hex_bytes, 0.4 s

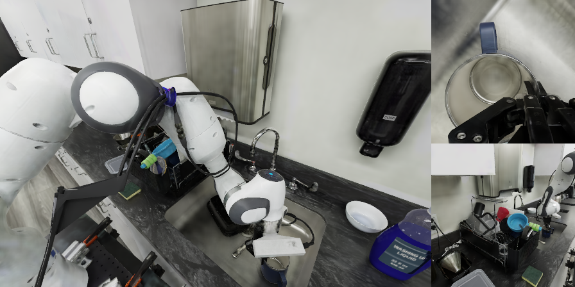R 147 673 318, 1 99 -17, -100 1 -3, 6. Camera 605, -1 52 86, 100 3 0

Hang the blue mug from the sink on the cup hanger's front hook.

83E844595808801808FF0
